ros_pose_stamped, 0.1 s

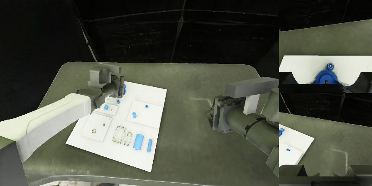R 332 -248 160, 78 12 -62, 16 -99 1, 30. L 515 114 32, 74 -20 -65, -26 -97 0, 48. Camera 189 -28 543, 51 5 -86, 1 -100 -5
right_pose: {position: {x: 0.3323, y: -0.2485, z: 0.1595}, orientation: {x: -0.897, y: -0.073, z: -0.435, w: 0.031}}
right_gripper: {position: 0.0303}
left_pose: {position: {x: 0.5149, y: 0.1138, z: 0.0317}, orientation: {x: 0.899, y: -0.120, z: 0.417, w: 0.055}}
left_gripper: {position: 0.0483}

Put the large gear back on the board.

right_pose: {position: {x: 0.3323, y: -0.2485, z: 0.1595}, orientation: {x: -0.898, y: -0.073, z: -0.434, w: 0.032}}
right_gripper: {position: 0.0300}
left_pose: {position: {x: 0.5141, y: 0.1136, z: 0.0327}, orientation: {x: 0.900, y: -0.120, z: 0.415, w: 0.056}}
left_gripper: {position: 0.0057}
